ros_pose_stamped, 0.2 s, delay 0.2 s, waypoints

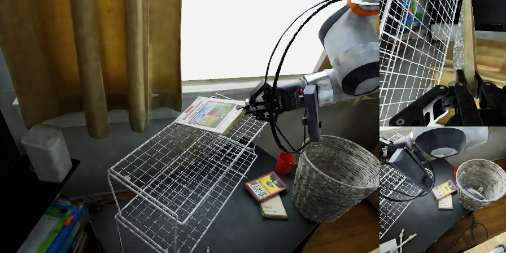R 484 92 513, 40 80 -44, 20 39 90, 13. Camera 11 445 870, 74 -31 -60, -34 -94 7
pose: {position: {x: 0.4835, y: 0.0921, z: 0.5126}, orientation: {x: 0.195, y: 0.825, z: 0.516, w: 0.123}}
gripper: {position: 0.0130}

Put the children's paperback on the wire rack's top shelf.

pose: {position: {x: 0.4895, y: 0.0974, z: 0.4840}, orientation: {x: 0.193, y: 0.826, z: 0.516, w: 0.119}}
gripper: {position: 0.0029}
